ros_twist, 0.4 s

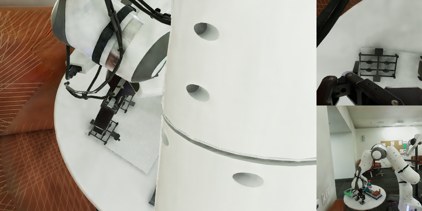R 478 -153 28, -1 -1 -100, 80 -60 0, 88. Camera 0 197 702, 52 -50 -69, -30 -86 40

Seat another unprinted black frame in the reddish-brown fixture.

twist: {linear: {x: 0.000, y: 0.000, z: -0.026}, angular: {x: 0.00, y: -0.01, z: -0.04}}
gripper: {position: 0.088}
